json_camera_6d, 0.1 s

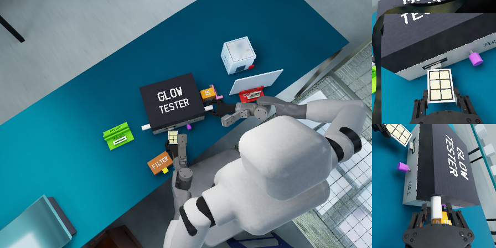R 114 -78 1221, -87 -7 48, -21 -84 -50, 39. L -61 86 1235, -21 -56 80, 97 -1 25, 50. Camera 1263, 1 -27 -96
{"right": {"position": [0.114, -0.078, 1.221], "rotation": [-0.443, 0.536, -0.719, -0.208, -0.841, -0.499], "gripper": 0.039}, "left": {"position": [-0.061, 0.086, 1.235], "rotation": [0.128, -0.827, -0.547, 0.968, -0.015, 0.249], "gripper": 0.050}}

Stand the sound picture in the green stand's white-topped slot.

{"right": {"position": [0.114, -0.079, 1.220], "rotation": [-0.443, 0.534, -0.720, -0.207, -0.843, -0.497], "gripper": 0.040}, "left": {"position": [-0.061, 0.087, 1.230], "rotation": [0.285, -0.822, -0.493, 0.938, 0.133, 0.321], "gripper": 0.039}}
